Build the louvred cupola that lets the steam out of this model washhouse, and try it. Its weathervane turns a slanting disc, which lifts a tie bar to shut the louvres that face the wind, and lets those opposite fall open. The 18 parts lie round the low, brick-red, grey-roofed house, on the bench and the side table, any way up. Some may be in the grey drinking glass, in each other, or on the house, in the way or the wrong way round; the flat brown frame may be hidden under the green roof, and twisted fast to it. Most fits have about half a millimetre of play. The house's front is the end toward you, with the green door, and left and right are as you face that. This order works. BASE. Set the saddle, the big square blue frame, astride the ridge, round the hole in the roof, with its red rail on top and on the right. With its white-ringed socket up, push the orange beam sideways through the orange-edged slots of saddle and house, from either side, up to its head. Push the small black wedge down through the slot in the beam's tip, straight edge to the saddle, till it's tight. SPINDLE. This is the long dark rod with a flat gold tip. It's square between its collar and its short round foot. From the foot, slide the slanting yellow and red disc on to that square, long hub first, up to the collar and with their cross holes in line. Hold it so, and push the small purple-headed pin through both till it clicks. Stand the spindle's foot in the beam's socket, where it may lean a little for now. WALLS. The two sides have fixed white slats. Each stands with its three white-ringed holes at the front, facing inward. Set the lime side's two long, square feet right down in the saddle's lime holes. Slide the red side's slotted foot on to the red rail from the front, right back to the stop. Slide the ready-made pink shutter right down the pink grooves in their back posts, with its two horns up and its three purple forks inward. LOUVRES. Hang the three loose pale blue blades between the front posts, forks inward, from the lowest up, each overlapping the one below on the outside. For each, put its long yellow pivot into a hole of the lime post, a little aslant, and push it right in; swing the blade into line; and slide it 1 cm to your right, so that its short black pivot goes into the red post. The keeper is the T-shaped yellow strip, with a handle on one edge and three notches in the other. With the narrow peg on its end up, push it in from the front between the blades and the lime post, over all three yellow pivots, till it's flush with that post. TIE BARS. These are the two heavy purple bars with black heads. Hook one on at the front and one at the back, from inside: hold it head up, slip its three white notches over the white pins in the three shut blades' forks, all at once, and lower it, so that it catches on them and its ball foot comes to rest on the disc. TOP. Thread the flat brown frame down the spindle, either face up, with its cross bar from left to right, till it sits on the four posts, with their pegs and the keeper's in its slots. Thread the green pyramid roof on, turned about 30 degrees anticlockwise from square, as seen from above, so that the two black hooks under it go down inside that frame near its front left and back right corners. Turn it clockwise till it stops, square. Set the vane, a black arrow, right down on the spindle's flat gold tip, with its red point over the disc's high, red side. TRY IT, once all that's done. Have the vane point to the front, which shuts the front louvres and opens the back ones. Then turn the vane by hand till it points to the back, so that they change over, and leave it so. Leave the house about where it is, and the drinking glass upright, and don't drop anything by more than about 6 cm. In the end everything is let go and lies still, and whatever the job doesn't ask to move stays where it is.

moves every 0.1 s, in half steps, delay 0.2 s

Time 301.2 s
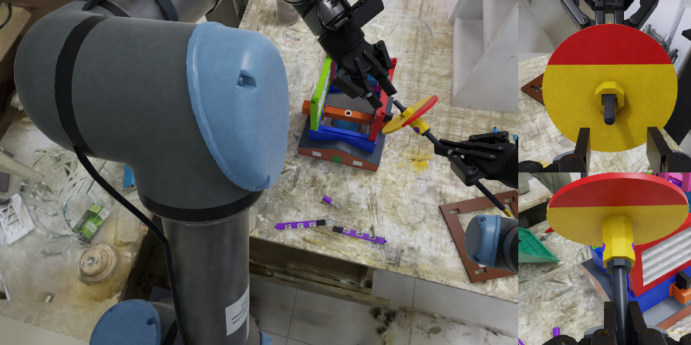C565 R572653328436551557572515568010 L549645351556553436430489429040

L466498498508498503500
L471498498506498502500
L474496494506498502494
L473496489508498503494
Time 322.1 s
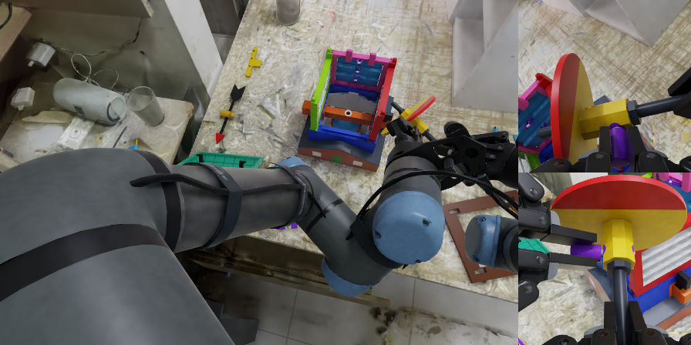C565 R572653328436551557572515568010 L561647333532560574552554434013

L503502502
hold
L503500502
L503500502
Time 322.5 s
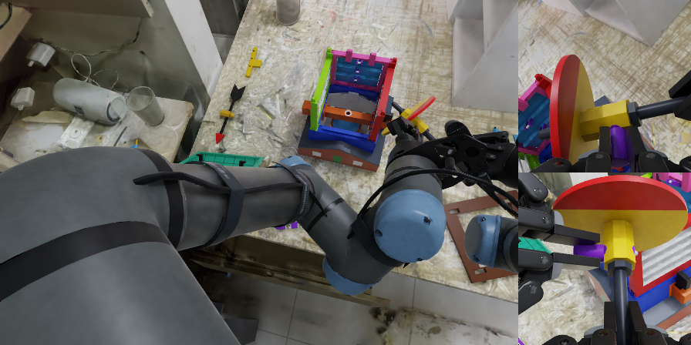C565 R572653328436551557572515567010 L561647334532560574552554434013

L503500502
L503500502
L500500500
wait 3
L500500500500500500514
L500500500500500500509
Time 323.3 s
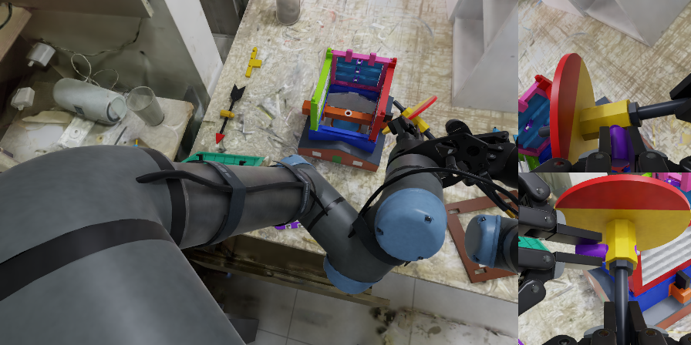C565 R573653328436551558572515567010 L561647334532560574551554434013

L500500500500500500509
hold
hold
hold
